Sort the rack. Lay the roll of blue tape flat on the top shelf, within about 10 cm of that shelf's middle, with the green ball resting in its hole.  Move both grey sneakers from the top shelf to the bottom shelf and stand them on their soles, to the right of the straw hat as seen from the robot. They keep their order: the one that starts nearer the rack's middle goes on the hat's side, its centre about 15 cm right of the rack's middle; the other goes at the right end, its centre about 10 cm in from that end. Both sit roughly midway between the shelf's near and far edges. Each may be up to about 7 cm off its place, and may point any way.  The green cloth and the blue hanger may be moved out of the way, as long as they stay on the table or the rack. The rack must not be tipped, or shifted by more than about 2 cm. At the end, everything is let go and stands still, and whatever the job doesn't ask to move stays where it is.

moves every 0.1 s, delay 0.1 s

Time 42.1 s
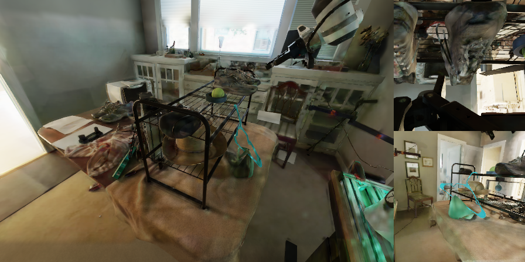C531 R590531462429561534457501410089e662459330

R500502499
R500502499
hold
hold
hold
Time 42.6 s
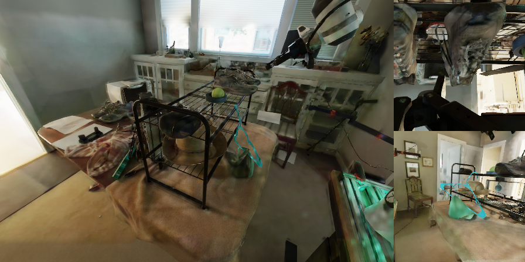C531 R590531462429561534457500410089e662459330

hold
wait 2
R487505506503502505500
R474510512505504510500
R467514516507505512500
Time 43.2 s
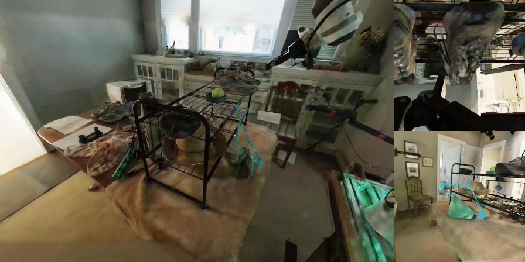C531 R588531462427559534457498410089e661459330

R463521522509506511500
R461524526509507510500
R463522528509508509500
R464523533508509505500
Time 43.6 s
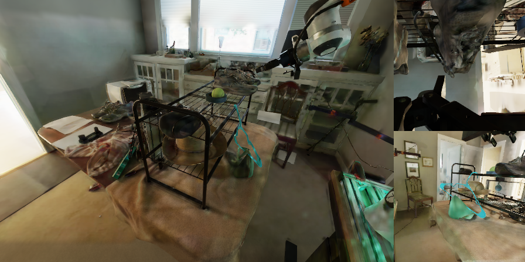C531 R577535464421545541453496412089e654460334

R464523536507510502500
R464523537505510500500
R466524536504508498500
R470523534504506497500
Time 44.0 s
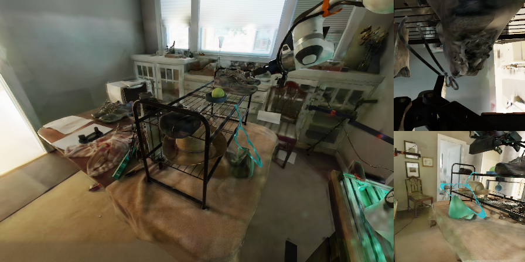C531 R568541469421539548446496416089e643463339

R475521531504505497500
R483515526503504497500
R486513523503503498500
R487510521503503498500
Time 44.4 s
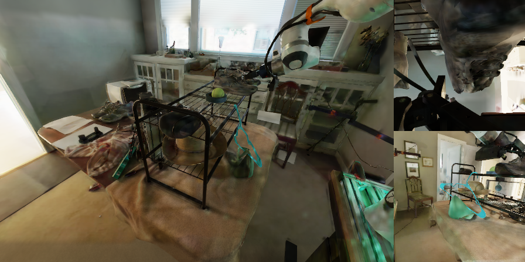C531 R561547475423540550444497417089e634467343

R487509519503503499500
R488509518503502499500
R488509517503502499500
R489509516503502499500
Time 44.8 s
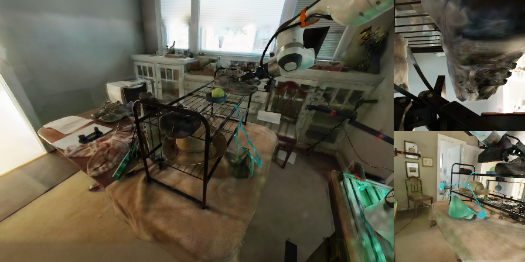C531 R559549477424540551443498418089e630469345

R489508516503501499500
R490508515503501499500
R492506514
R493504512
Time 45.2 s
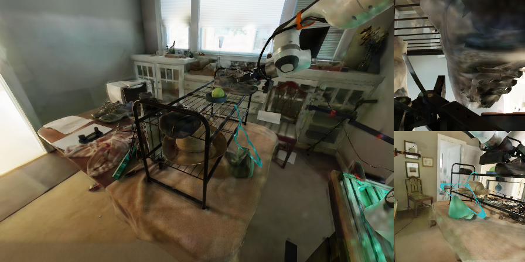C531 R557551479424540551443498418089e628470346

R494503511
R495502511
R495502510
R496502510
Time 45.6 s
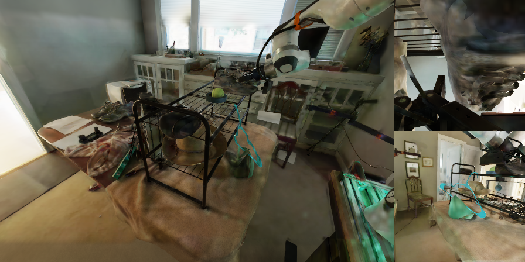C531 R557551479424540552443498418089e628471347

R496502509
R498503506
R499501504
hold
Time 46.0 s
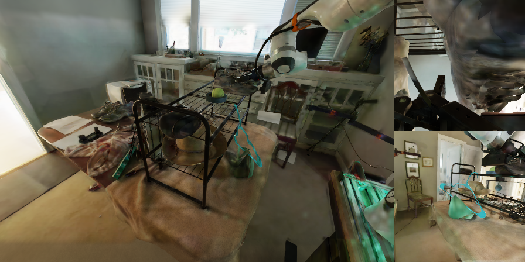C531 R556552481425539553442500418089e626472348

hold
R501498499
R501499498
R501499498
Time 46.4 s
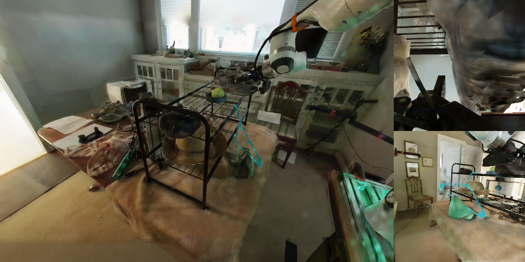C531 R556552482425539553442500418089e626472348

R501499498
R501499498
R501499498
R501499498
R501499498
R501499498
R501499498
R501499498
R501499498
R501499498
R501500498
R501501498
R501501498
R500501498
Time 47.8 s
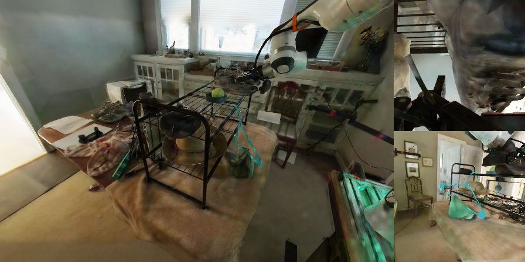C531 R556552482425539553442500418089e626472348

hold
hold
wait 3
R500500500500500500460
R500500500500500500460
